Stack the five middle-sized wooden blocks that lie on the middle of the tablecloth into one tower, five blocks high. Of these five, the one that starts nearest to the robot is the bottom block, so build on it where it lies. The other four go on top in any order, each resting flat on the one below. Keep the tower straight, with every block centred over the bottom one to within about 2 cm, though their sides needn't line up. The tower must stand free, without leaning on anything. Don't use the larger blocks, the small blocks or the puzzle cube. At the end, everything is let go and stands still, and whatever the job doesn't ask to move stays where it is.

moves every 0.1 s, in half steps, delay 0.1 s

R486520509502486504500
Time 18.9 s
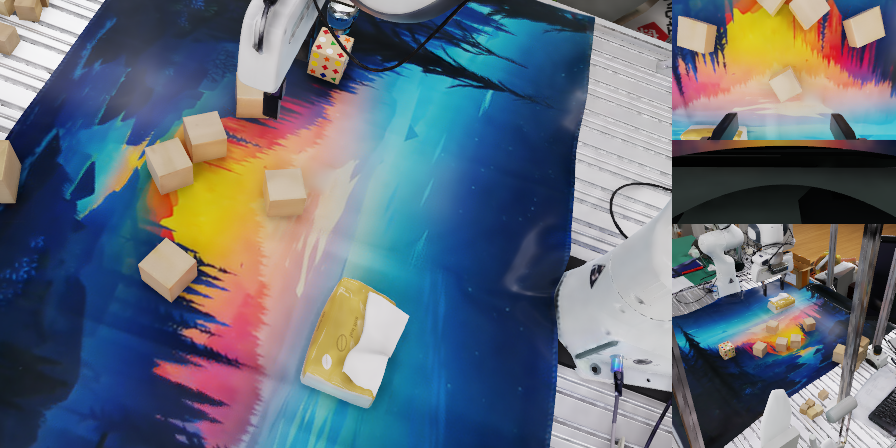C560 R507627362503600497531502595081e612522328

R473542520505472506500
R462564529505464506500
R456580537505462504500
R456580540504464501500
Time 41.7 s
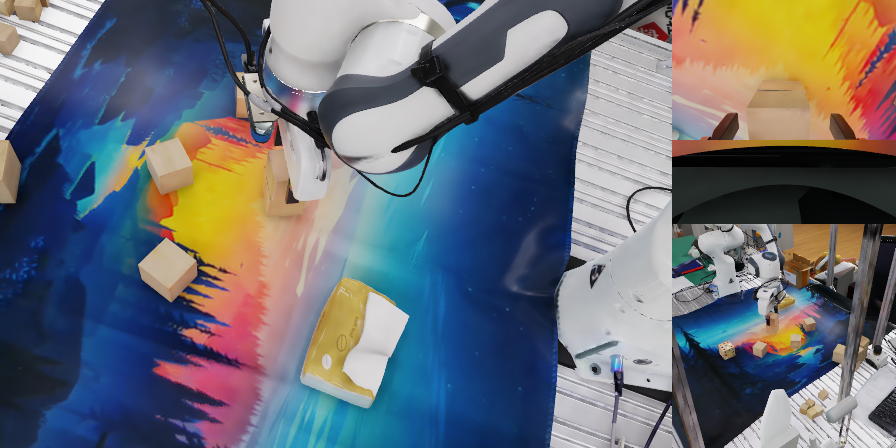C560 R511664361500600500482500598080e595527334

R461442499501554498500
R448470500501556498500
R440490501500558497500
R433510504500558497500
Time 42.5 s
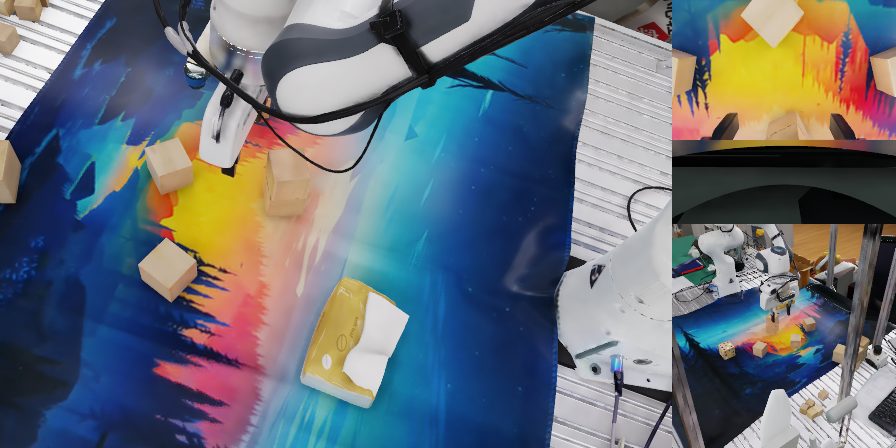C560 R493660363499600500538501593080e587531335

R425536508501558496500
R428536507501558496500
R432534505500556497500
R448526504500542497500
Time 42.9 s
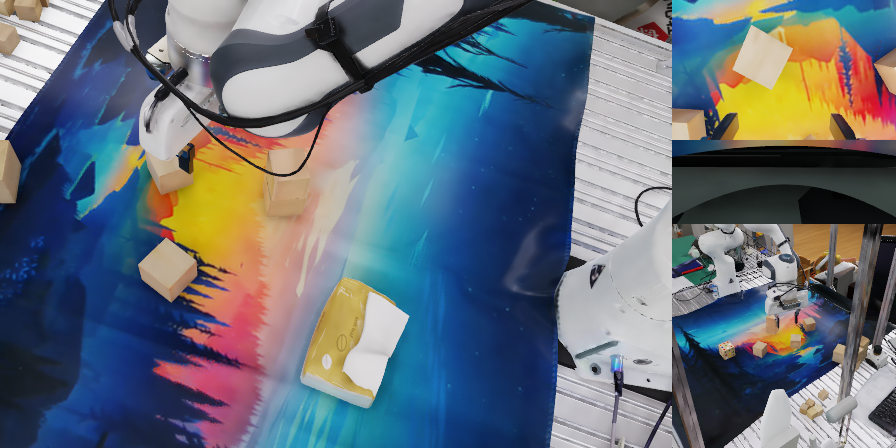C560 R484664365499600501558500581080e579536337

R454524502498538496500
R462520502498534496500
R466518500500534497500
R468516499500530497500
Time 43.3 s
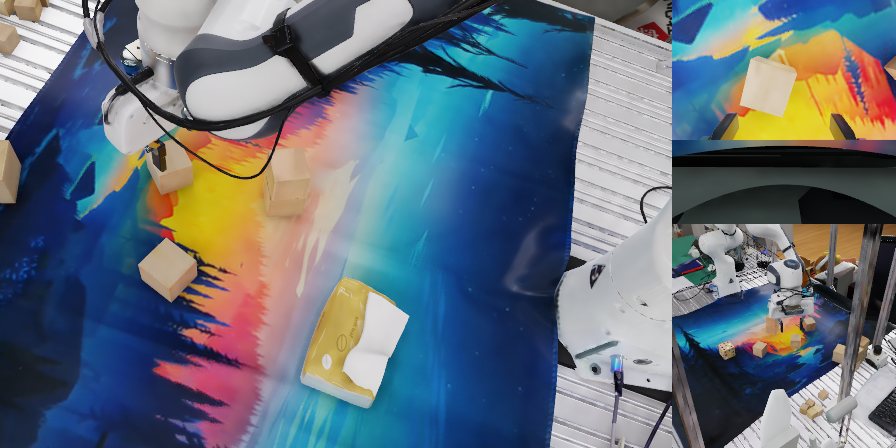C560 R478667366499600500570500571080e574540337

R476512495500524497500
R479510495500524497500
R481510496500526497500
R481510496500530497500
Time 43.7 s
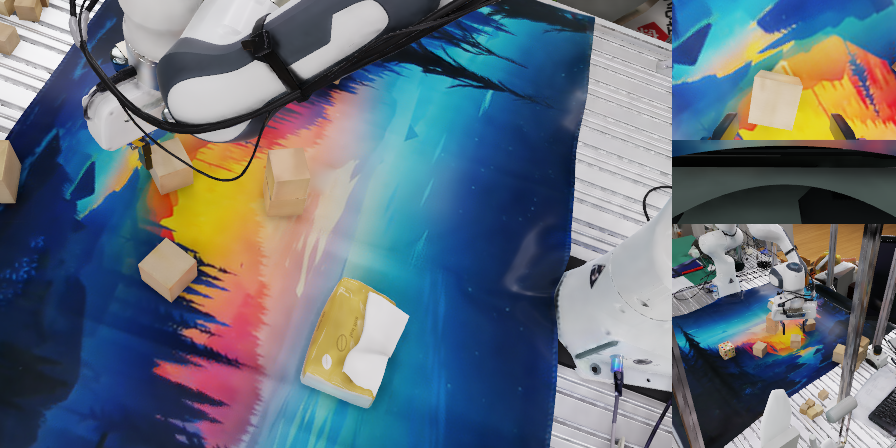C560 R475669367499600501577500564080e571543337

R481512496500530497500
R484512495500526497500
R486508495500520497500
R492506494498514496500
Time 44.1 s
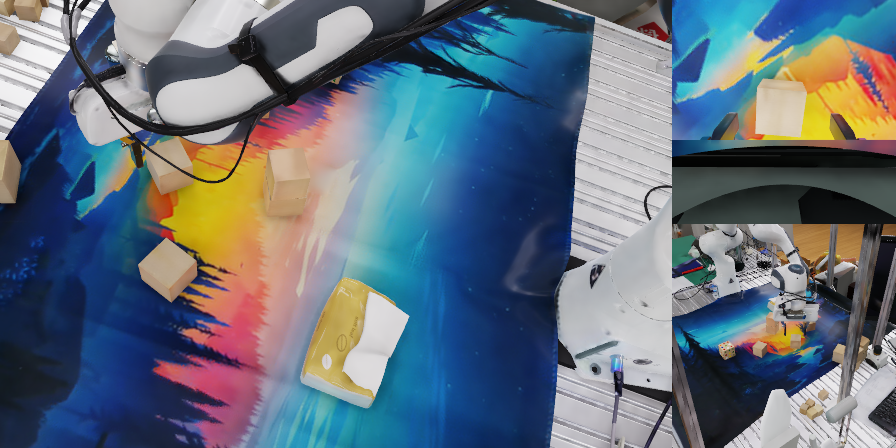C560 R473671367499600501583500556080e569544337

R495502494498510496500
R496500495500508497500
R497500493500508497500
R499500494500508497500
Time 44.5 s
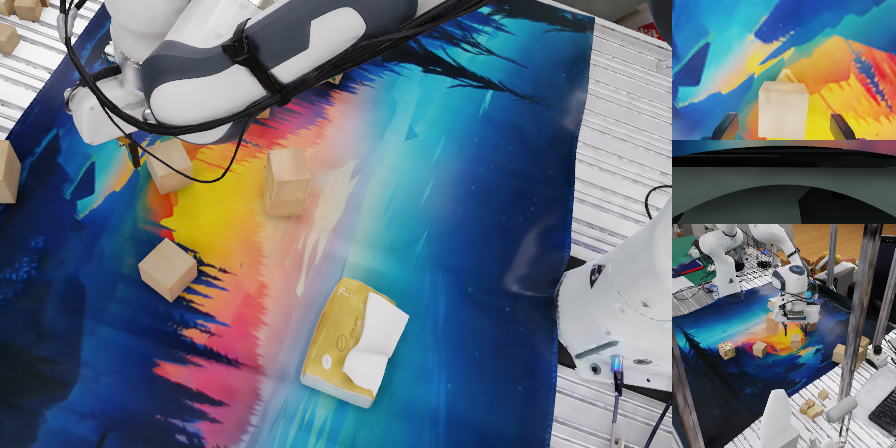C560 R473671367500600500584500554080e568545337

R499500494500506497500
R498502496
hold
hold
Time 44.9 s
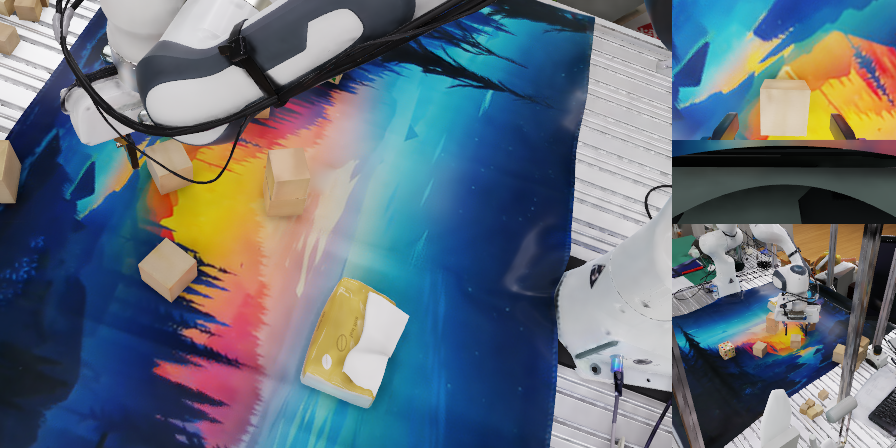C560 R472671366501600500585499553080e568545337

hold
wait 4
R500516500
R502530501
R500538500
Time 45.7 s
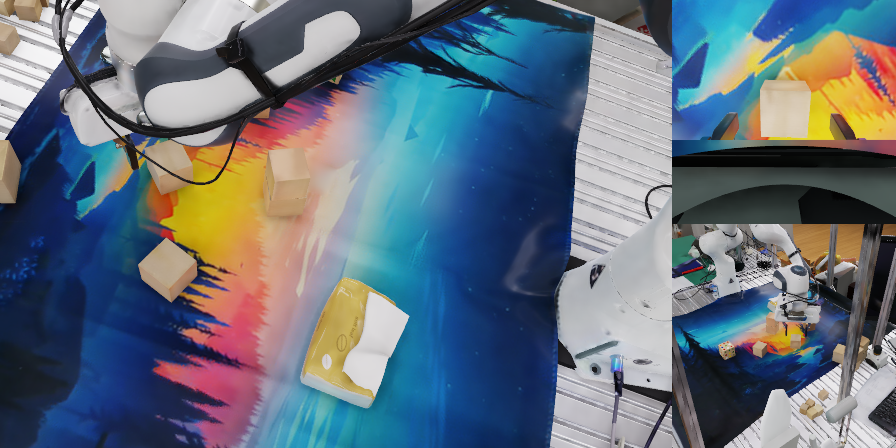C560 R473673366502600500585499552080e567546337

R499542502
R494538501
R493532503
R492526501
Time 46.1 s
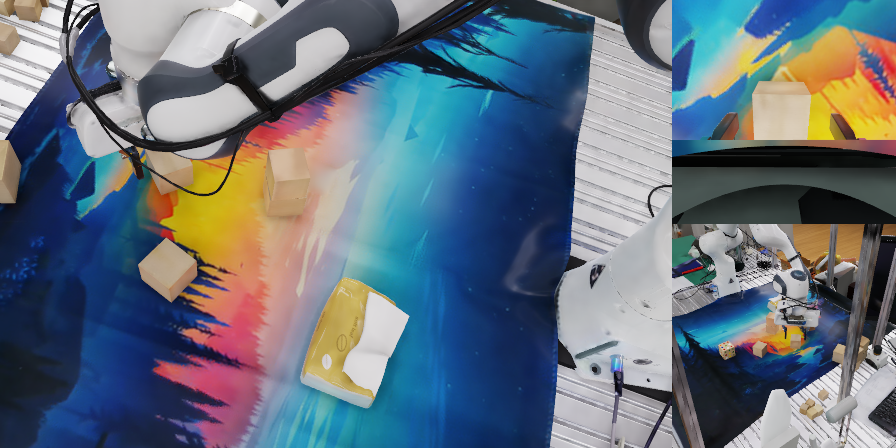C560 R473678366503600500585498552080e565548337

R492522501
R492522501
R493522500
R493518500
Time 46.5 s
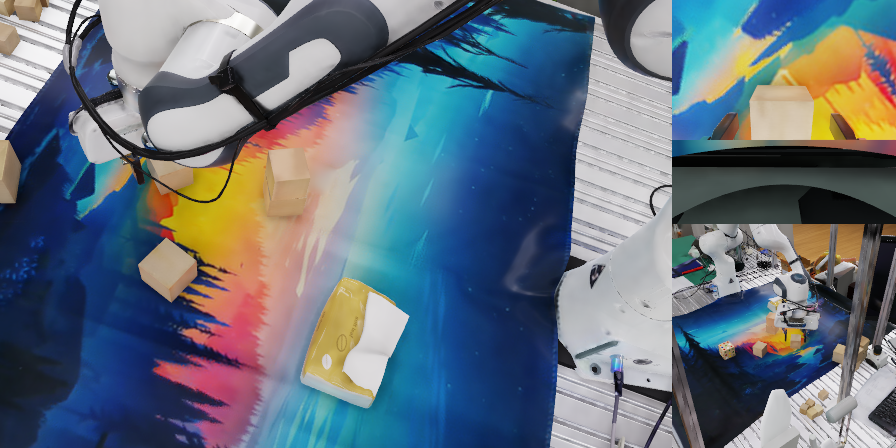C560 R473681366503600500585498552080e564550337

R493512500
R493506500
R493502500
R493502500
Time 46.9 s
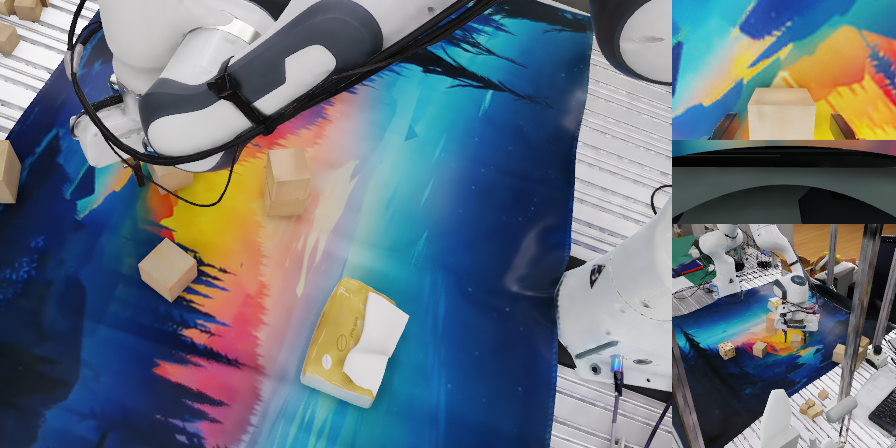C560 R473682366502600500585498552080e563551338

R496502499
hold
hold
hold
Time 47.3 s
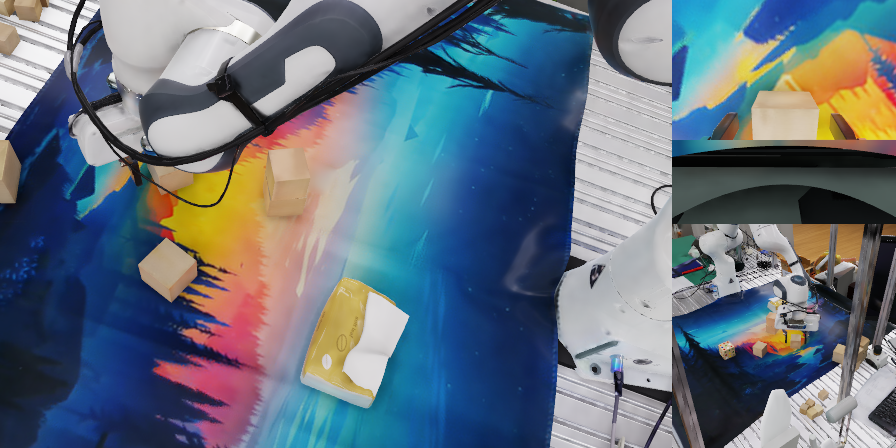C560 R472682367501600501585499552080e563551338

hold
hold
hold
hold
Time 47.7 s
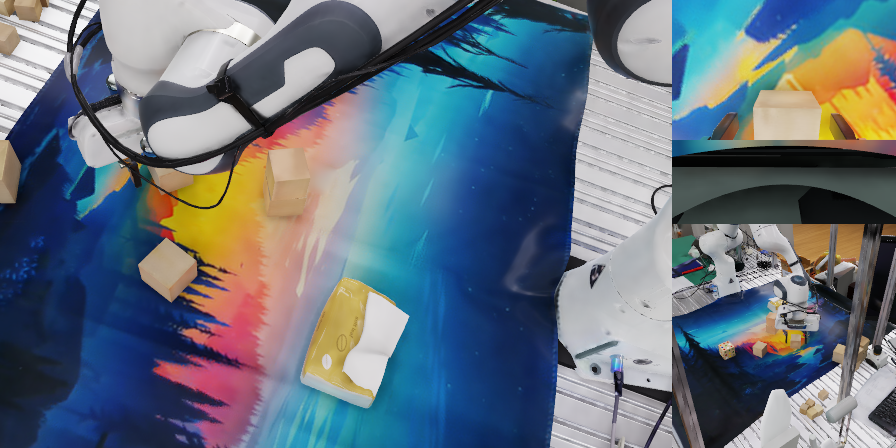C560 R472682366501600500585499552080e563551338

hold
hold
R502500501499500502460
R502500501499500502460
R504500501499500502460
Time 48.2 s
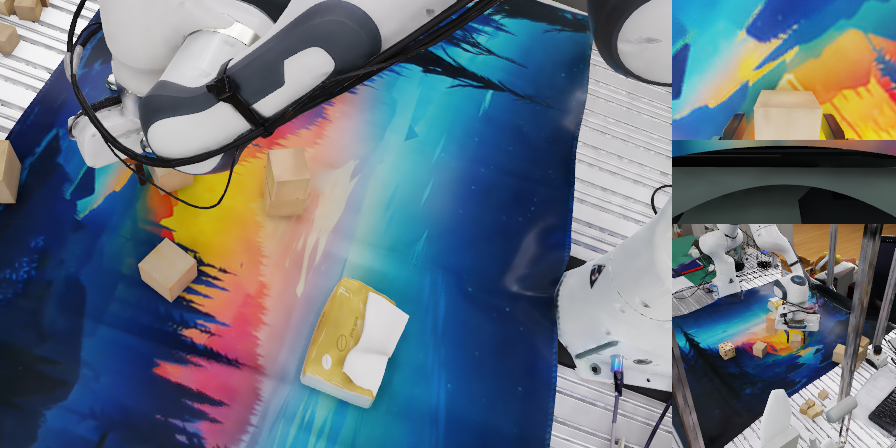C560 R472682366500600500585500553047e563551338

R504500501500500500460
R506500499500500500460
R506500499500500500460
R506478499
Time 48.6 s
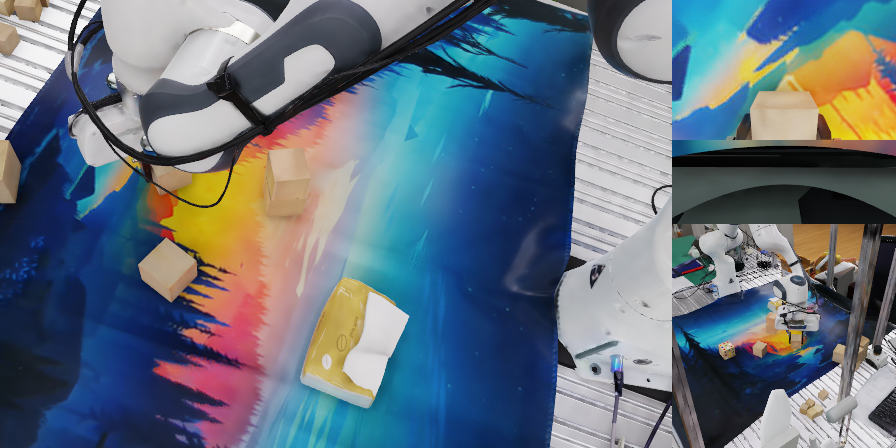C560 R472681367500600500585500552047e565549338

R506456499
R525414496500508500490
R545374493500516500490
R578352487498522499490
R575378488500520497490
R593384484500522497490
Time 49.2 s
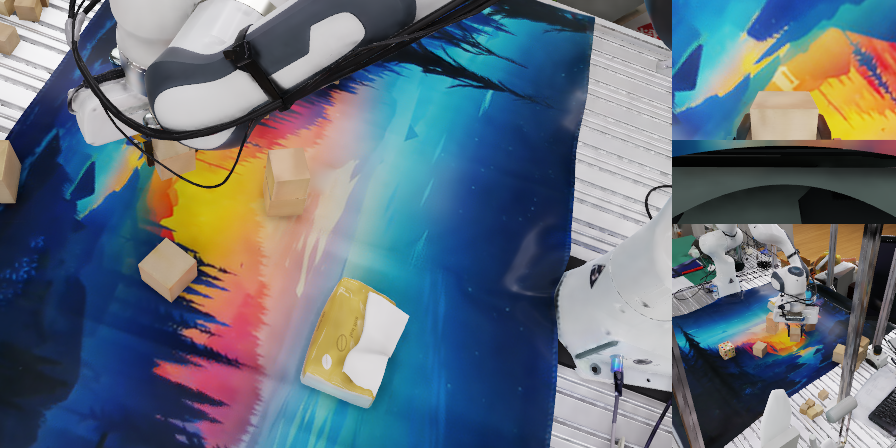C560 R476668366499600499588501548047e571542336

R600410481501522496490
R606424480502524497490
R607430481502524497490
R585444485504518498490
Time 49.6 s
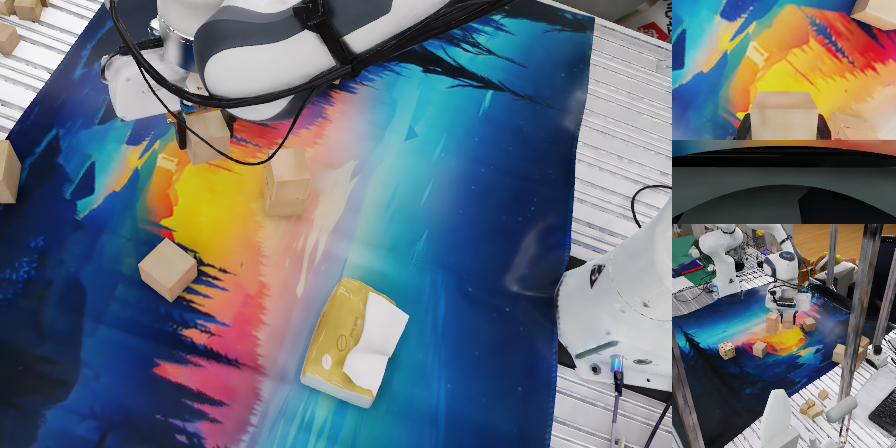C560 R490657364499600498592501539047e585532334

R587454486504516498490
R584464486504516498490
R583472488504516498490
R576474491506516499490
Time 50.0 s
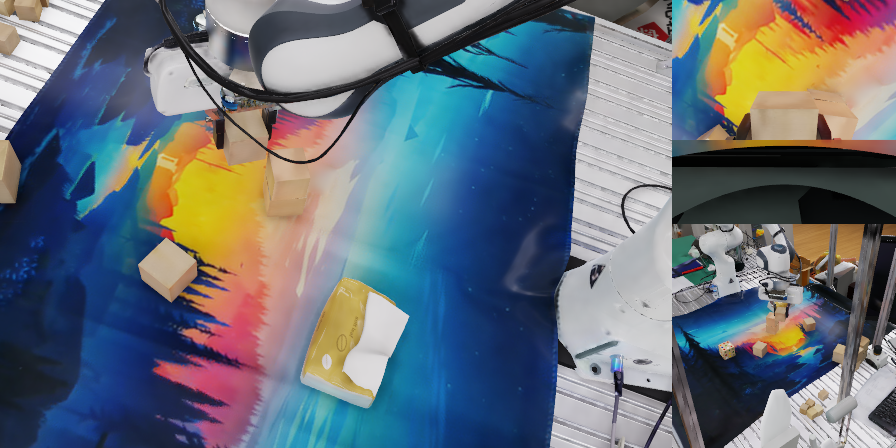C560 R501655362500600497594501534047e594528332

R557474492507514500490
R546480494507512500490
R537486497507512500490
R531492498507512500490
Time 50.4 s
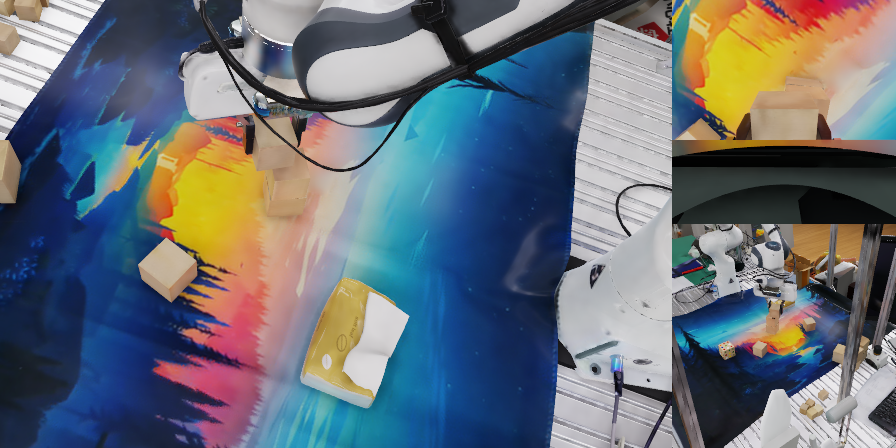C560 R507654361500600497595500530047e598526331

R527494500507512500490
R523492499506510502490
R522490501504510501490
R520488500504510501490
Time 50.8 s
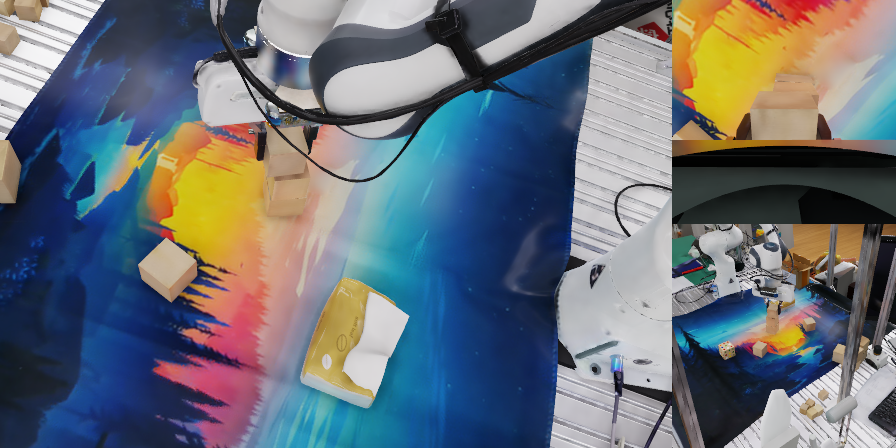C560 R510657360501600498596500527047e600525331

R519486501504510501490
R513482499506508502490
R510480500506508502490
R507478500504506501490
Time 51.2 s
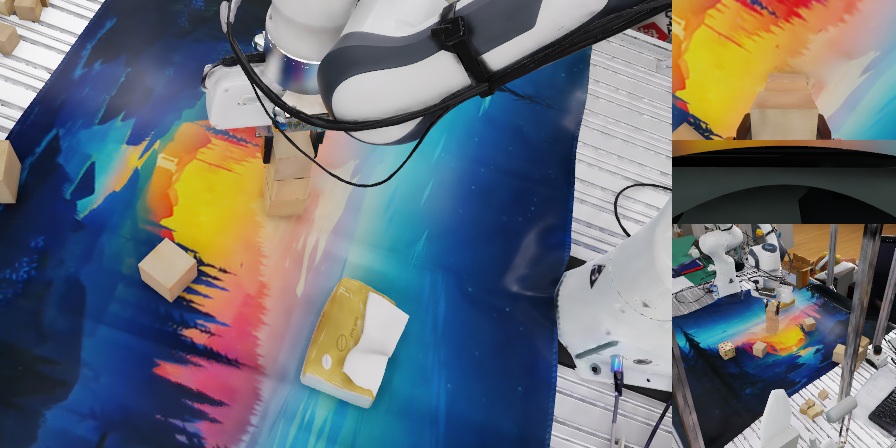C560 R511658360500600498597500525047e600525331

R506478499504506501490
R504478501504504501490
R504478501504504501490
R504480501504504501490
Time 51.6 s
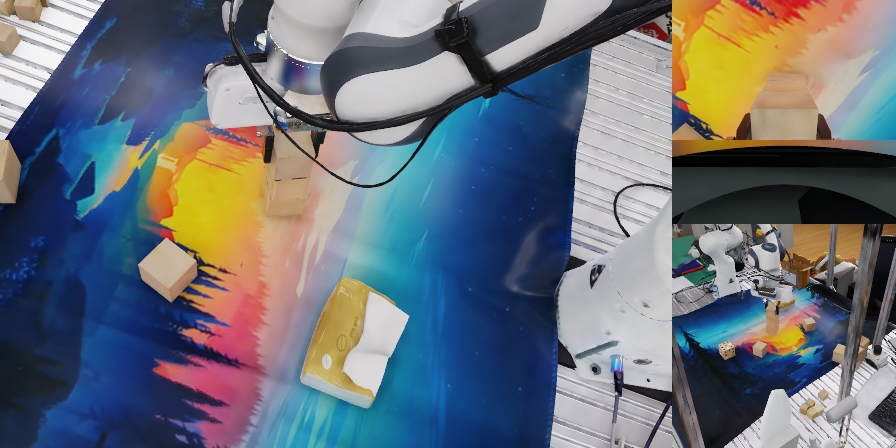C560 R511657361500600498597500524047e601525331

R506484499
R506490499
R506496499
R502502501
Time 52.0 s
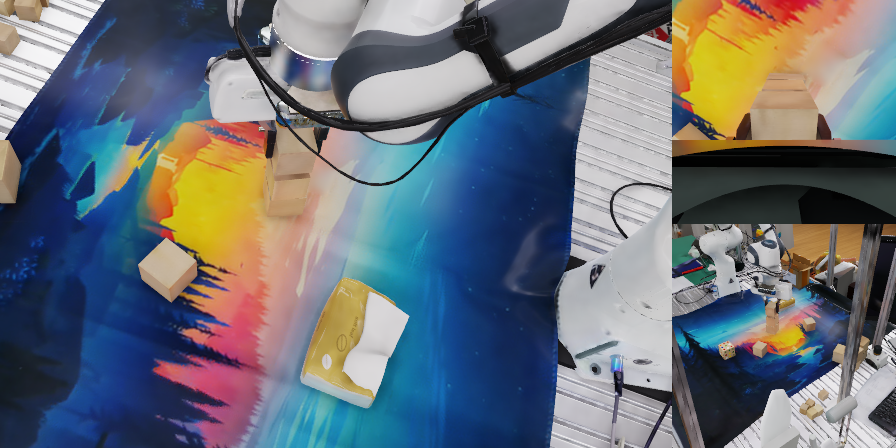C560 R512655360499600500597501523047e603524330

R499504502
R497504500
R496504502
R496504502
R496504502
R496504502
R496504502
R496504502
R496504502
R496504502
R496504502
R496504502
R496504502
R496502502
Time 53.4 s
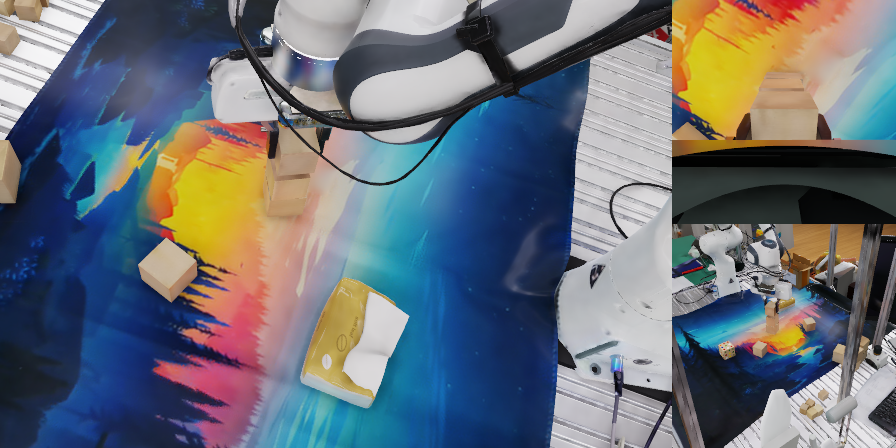C560 R513655360500600500597500523047e604524330

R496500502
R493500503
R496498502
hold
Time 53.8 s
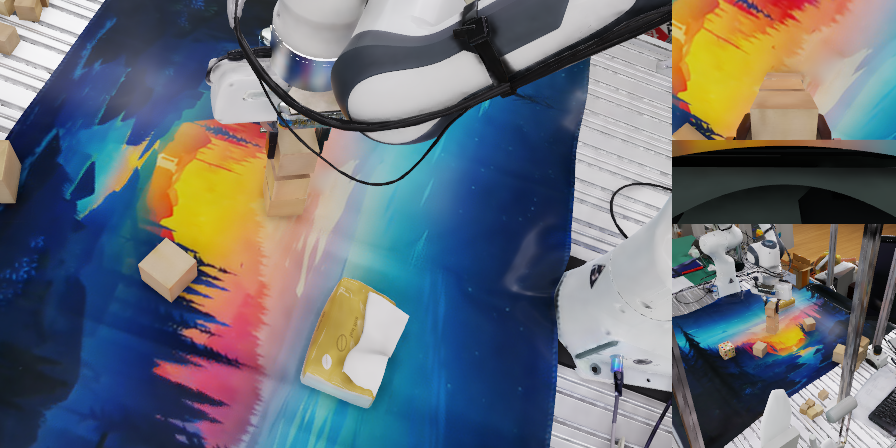C560 R512655360500600500597500523047e603524330

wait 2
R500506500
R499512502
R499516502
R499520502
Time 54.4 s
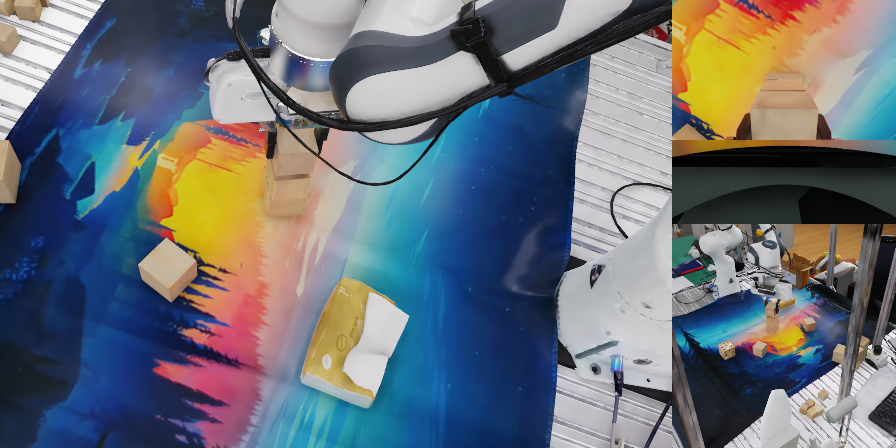C560 R512656360501600500597499523047e602524330

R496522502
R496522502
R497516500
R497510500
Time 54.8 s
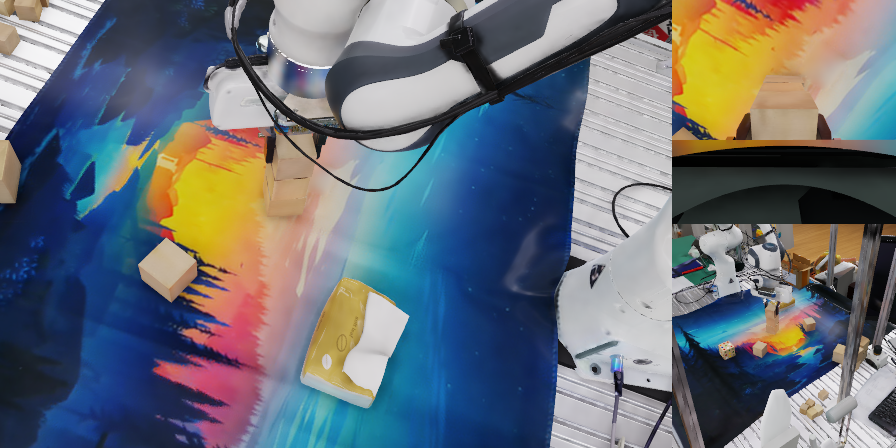C560 R512658361501600500597499523047e601525331

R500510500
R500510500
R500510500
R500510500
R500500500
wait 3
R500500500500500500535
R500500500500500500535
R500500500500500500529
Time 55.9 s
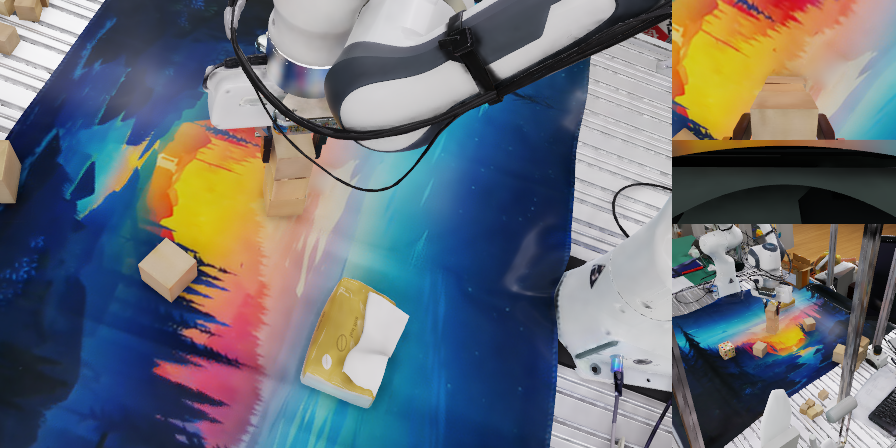C560 R512658361500600500597500523072e600525331

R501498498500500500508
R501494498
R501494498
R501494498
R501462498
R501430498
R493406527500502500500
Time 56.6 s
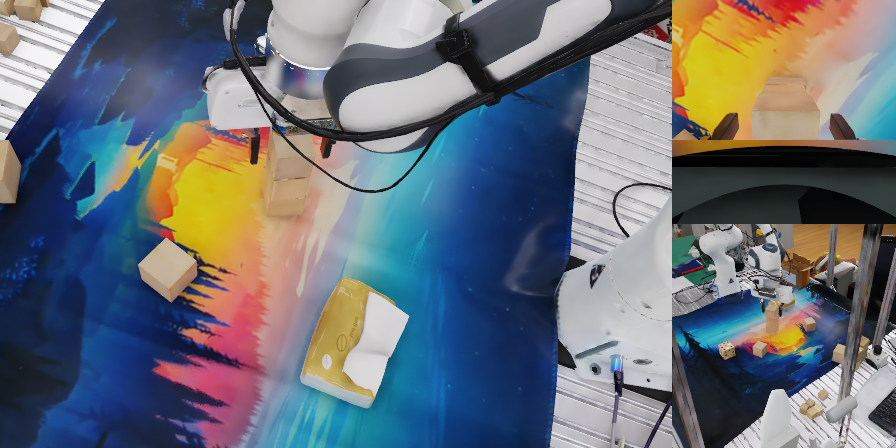C560 R511657361500600500597500523080e601525331

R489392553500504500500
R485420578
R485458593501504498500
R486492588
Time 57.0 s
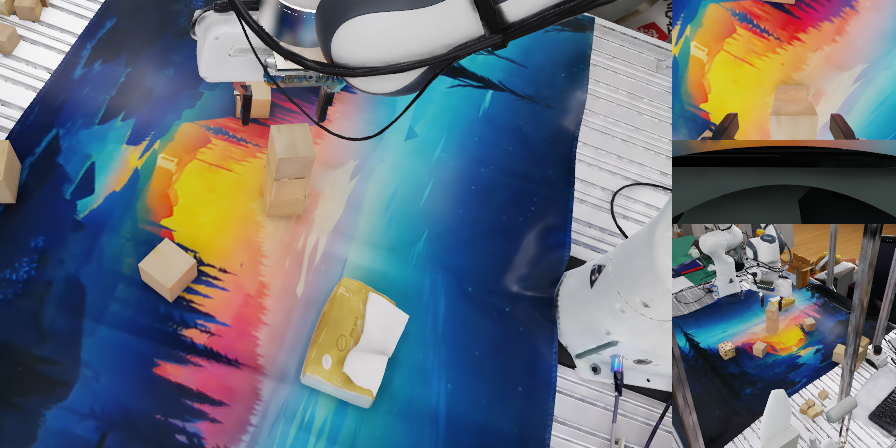C560 R508645370498600500598502520080e604524331

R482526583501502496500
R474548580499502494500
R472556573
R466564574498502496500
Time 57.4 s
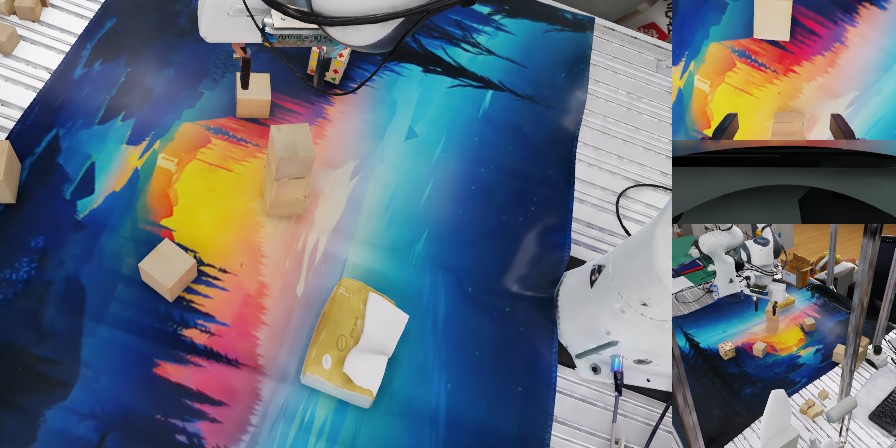C560 R506648381500600501598500518080e598526335

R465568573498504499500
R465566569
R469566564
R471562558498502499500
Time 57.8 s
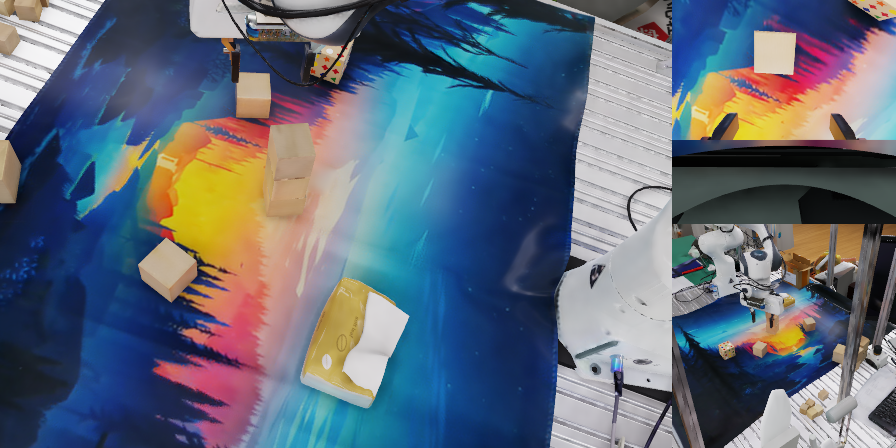C560 R503657391500600500599500516080e589531339

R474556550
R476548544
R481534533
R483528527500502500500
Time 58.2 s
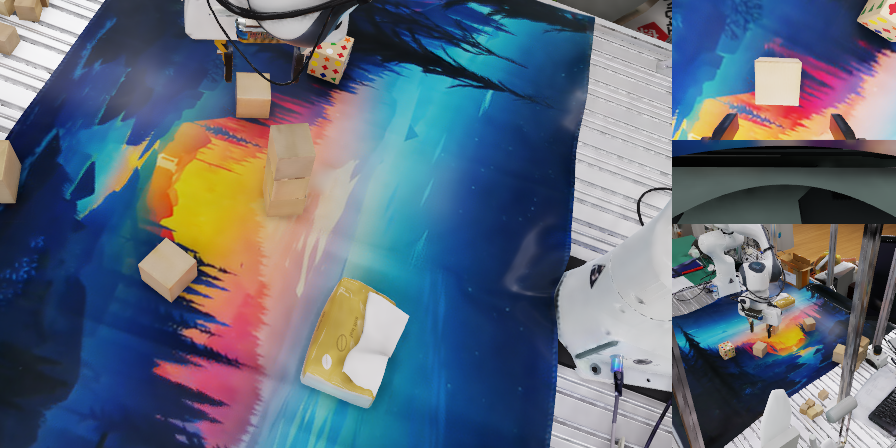C560 R501665397501600500599499515080e582536343

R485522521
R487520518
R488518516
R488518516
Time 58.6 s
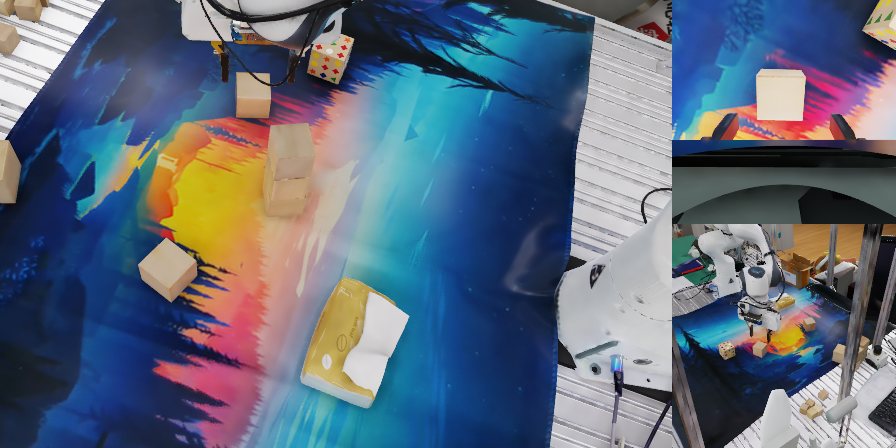C560 R500668400501600500599499513080e579538344

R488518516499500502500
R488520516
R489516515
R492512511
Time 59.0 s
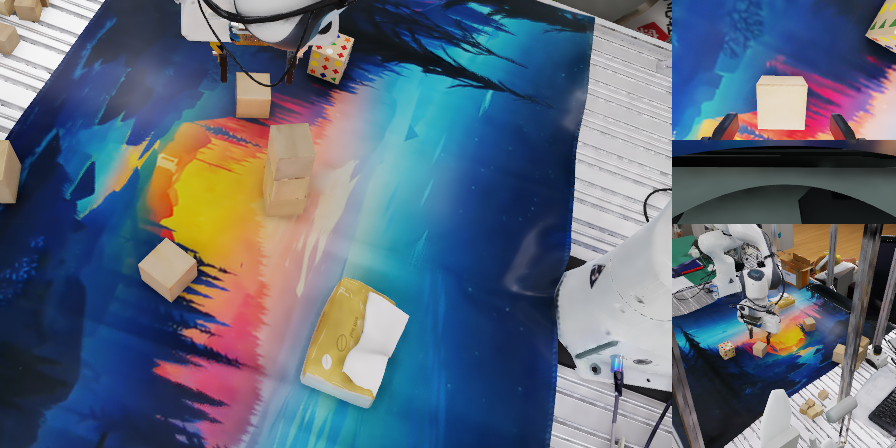C560 R499670401501600500599499513080e577539345

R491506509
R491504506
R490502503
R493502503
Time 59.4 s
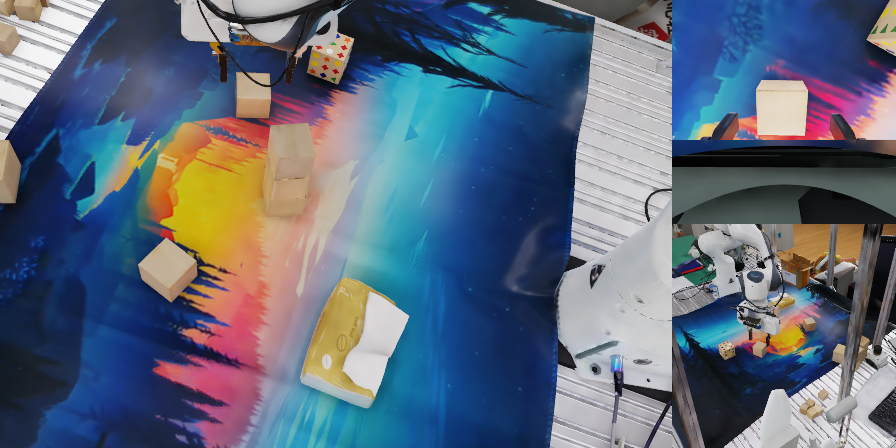C560 R499671402501600500599499513080e577540346

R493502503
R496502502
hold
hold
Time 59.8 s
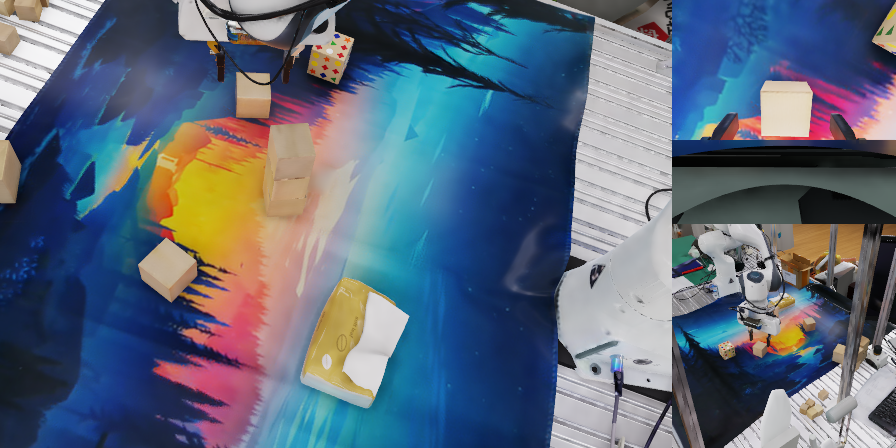C560 R498671402500600500599500513080e576541346

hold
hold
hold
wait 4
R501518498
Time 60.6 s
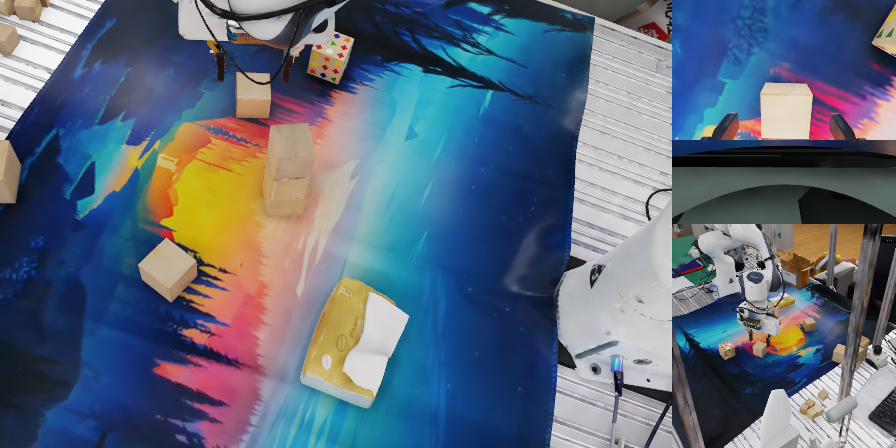C560 R498671402500600500599500513080e576541346

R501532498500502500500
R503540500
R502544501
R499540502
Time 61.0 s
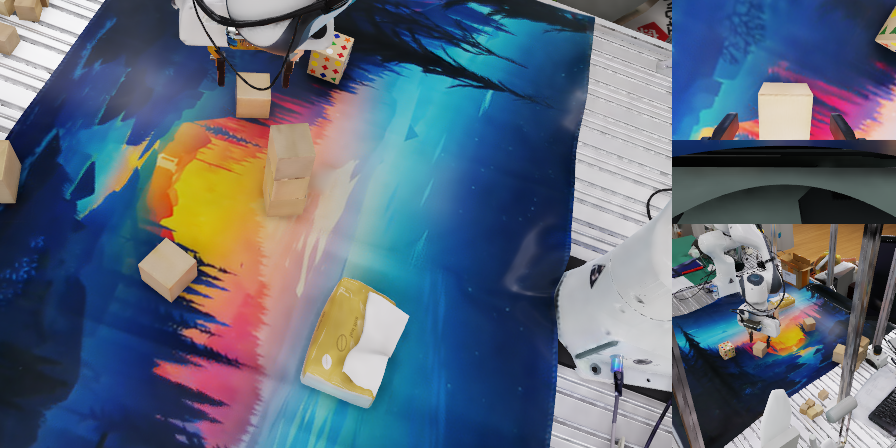C560 R498675402501600499599499513080e574542346

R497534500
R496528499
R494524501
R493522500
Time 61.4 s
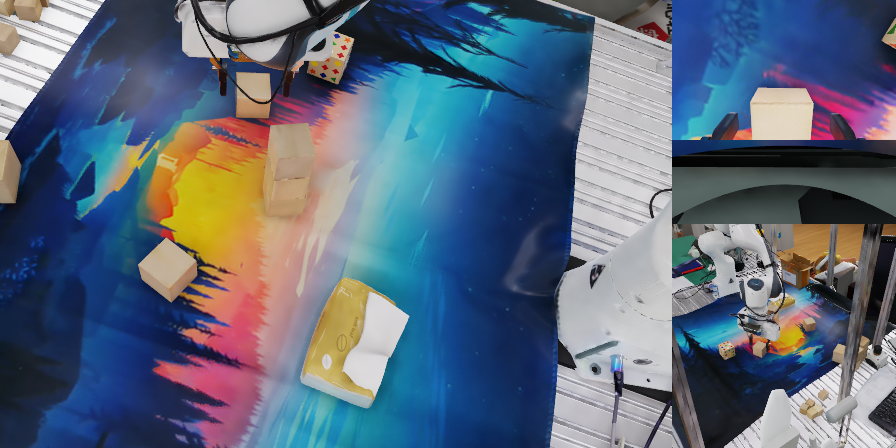C560 R499679402501600500599499512080e572544347

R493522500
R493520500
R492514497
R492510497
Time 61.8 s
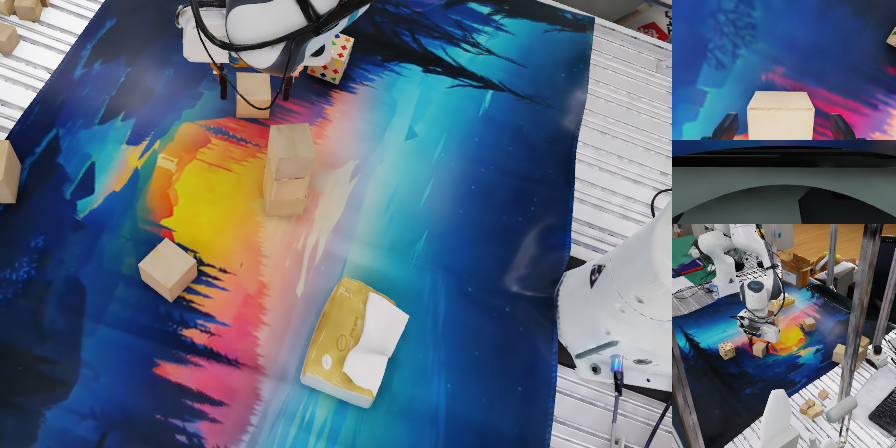C560 R499682403501600500599499512080e571545347

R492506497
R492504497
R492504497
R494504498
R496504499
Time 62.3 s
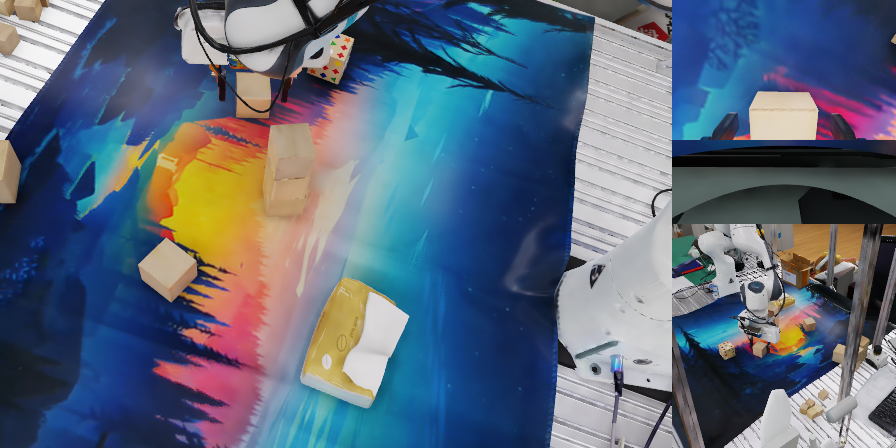C560 R498682402501600500599499513080e571546347

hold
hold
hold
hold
